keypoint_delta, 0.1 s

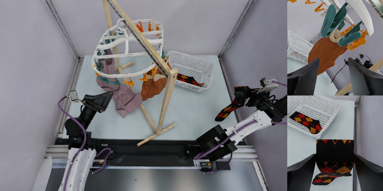R 494 681 419, -9 29 95, 100 -1 10, 73. L -167 607 374, 50 -39 77, 31 -75 -58, 56. Camera 967, -1 86 51, 100 2 0

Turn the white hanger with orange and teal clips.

R462548508494521473408526487 L535522514522505482483473501
